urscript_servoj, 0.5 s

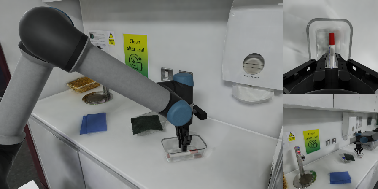R joints -210 -56 93 -126 -97 7, 613 -236 47, -7 -10 -99, -60 -79 13, 22. Camera 45 -556 573, 66 63 -41, 68 -73 -3
servoj([-3.6660, -0.9749, 1.6185, -2.2011, -1.6947, 0.1229])
rq_move(189)

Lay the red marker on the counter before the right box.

servoj([-3.6686, -0.9580, 1.6255, -2.2218, -1.6944, 0.1204])
